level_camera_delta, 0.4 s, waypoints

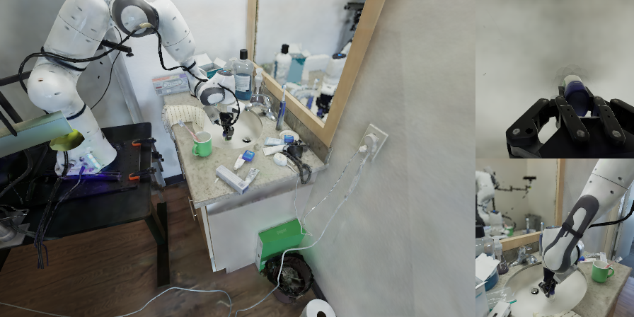R -51 739 949, 0 100 0, -39 0 92, 35. Camera 658, 0 69 72, 100 -1 0

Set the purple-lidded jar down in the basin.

R502518504499503500465
